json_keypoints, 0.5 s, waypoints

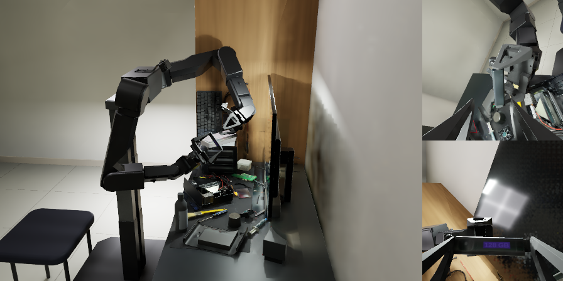R 321 -80 276, 78 13 61, 61 -37 -70, 92. L 358 -27 320, -62 -73 -29, -35 59 -73, 45. Camera 477 -1704 884, -10 93 -34, 99 10 0
{"right": {"points": [227.4, -96.0, 202.6, 286.3, -58.9, 315.3, 355.1, -100.8, 237.4]}, "left": {"points": [433.4, 60.4, 354.7, 346.9, -7.5, 296.4, 370.1, -46.2, 343.9]}}

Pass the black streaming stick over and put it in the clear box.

{"right": {"points": [231.7, -82.3, 217.0, 286.6, -52.3, 331.3, 352.8, -90.3, 264.3]}, "left": {"points": [433.3, 60.4, 354.8, 346.9, -7.5, 296.5, 370.0, -46.2, 343.9]}}
